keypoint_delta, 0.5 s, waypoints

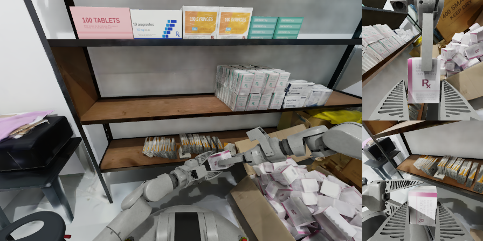R 206 494 496, -64 66 41, 71 28 65, 64. L 164 521 512, 80 18 58, 32 68 -66, 87. Base. Camera 387, 0 49 87, 100 0 0

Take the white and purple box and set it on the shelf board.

R501500500502502504496499498 L505501506498491506505505492 B500500500
